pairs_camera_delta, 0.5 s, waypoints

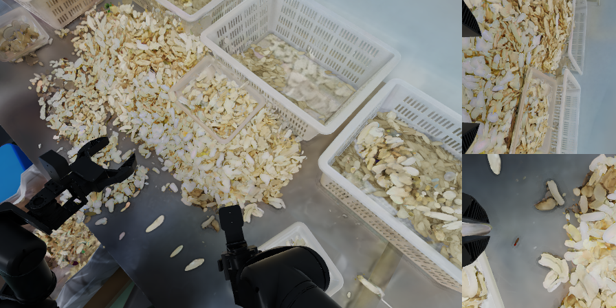R 18 268 674, -4 23 97, 98 -20 9, 15. L -293 -26 694, 49 -65 58, 86 46 -22, 94. Camera 815, 0 -39 -92

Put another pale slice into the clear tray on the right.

R: position x=+108 y=-6 z=+28 rotation rx=-5.4 ry=+0.6 rz=-1.0 grip=-2
